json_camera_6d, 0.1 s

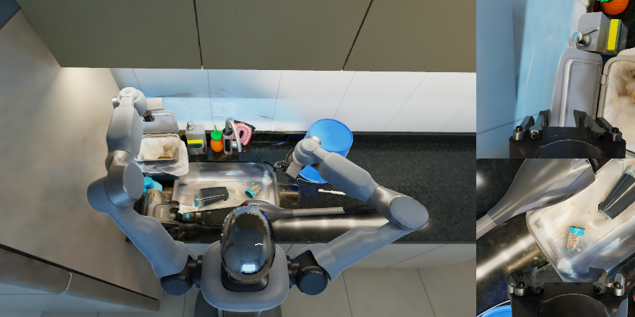R 205 85 1179, -16 37 91, -82 -56 8, 80. L -396 -207 1158, -11 -5 99, 12 99 6, 38. Camera 1204, 2 -56 -83
{"right": {"position": [0.205, 0.085, 1.179], "rotation": [-0.541, 0.742, -0.396, -0.825, -0.560, 0.079], "gripper": 0.080}, "left": {"position": [-0.396, -0.207, 1.158], "rotation": [0.987, -0.124, 0.100, 0.118, 0.991, 0.061], "gripper": 0.038}}

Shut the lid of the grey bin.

{"right": {"position": [0.205, 0.085, 1.179], "rotation": [-0.541, 0.742, -0.395, -0.825, -0.559, 0.080], "gripper": 0.080}, "left": {"position": [-0.392, -0.161, 1.132], "rotation": [0.989, -0.116, 0.095, 0.106, 0.989, 0.106], "gripper": 0.024}}
